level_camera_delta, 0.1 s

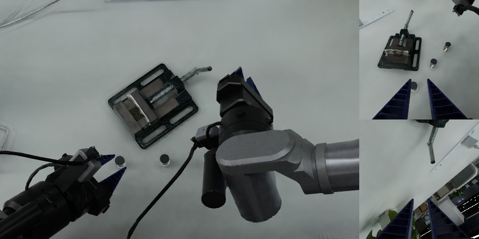R 122 867 322, 4 67 74, -68 -52 51, 28. L -121 917 161, 61 56 56, 68 0 -73, 32. Camera 1012, 0 96 26, 100 0 0

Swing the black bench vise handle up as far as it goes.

R505498500500500500499 L500500500500500500499
